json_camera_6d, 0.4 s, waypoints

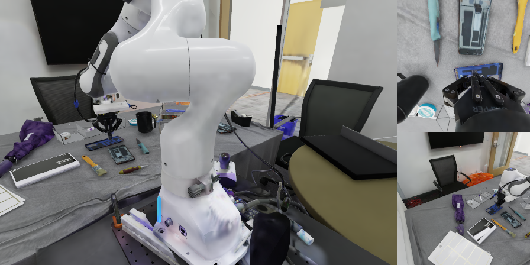R -422 20 972, -3 92 39, -82 20 -54, 3. Camera 433, 0 -92 -38
{"arm": {"position": [-0.422, 0.020, 0.972], "rotation": [0.572, 0.332, -0.750, -0.820, 0.201, -0.536], "gripper": 0.003}}

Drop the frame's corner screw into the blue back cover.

{"arm": {"position": [-0.424, 0.034, 0.980], "rotation": [0.570, 0.312, -0.760, -0.822, 0.218, -0.527], "gripper": 0.000}}
